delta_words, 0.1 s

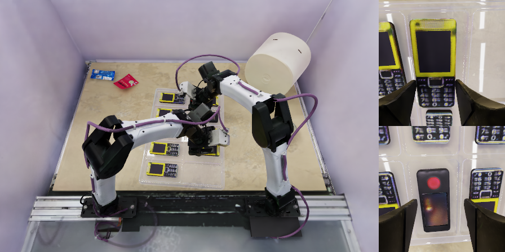R 50 793 526, -49 87 10, 9 -7 99, 66. L 51 805 339, 46 89 -2, -9 2 -100, 55. Camera 859, 0 88 48, 100 -1 0

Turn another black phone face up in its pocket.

R right 4 down 16 near 4 tipnear 2 close 1 L left 6 down 4 near 5 tipnear 2 ccw 1 tipleft 1 close 14
